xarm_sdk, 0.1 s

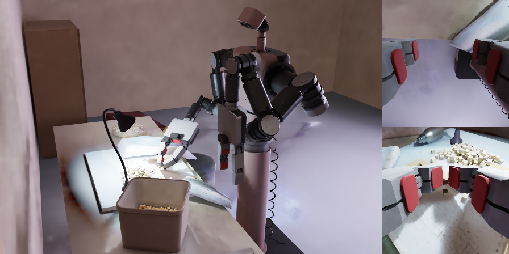R 485 17 36, 65 55 -52, 63 -77 -3, 14. L 336 417 153, -2 -3 -100, 0 -100 3, 105. Camera 945 1681 851, -32 -88 -34, -94 34 0
right.set_servo_cartesian([485.0, 17.4, 36.3, -177.1, -58.4, 36.8])
right.set_gripper_position(115)
left.set_servo_cartesian([335.5, 417.1, 152.9, 178.4, 1.3, 0.1])
left.set_gripper_position(843)

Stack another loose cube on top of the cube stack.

right.set_servo_cartesian([485.1, 17.7, 36.6, -177.0, -58.4, 36.7])
right.set_gripper_position(112)
left.set_servo_cartesian([334.6, 415.1, 152.0, 178.3, 1.3, 0.1])
left.set_gripper_position(845)
